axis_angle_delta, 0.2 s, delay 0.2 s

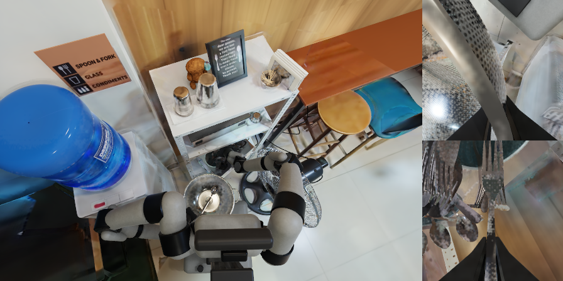R 457 -33 -492, 68 26 -68, 5 92 39, 9. L 95 155 -544, 35 -21 -91, -53 76 -38, 11. Camera 36 56 680, 36 -2 -93, -3 -100 1

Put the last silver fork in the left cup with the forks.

right position: -2.4 3.9 -2.9; rotation: -0.45 -0.36 0.82 15.5; gripper: 0.0
left position: 0.0 0.0 0.0; gripper: 0.0
